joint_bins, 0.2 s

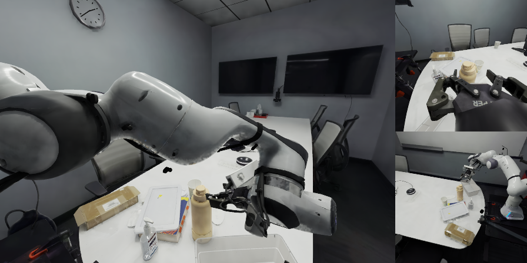R joints -49 60 -3 -66 55 77 41, 555 -313 286, 27 90 -34, 96 -29 -1, 87. Camera 99 -537 662, 81 52 -28, 54 -84 -2

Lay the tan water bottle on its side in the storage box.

127 128 129 128 127 128 128 254
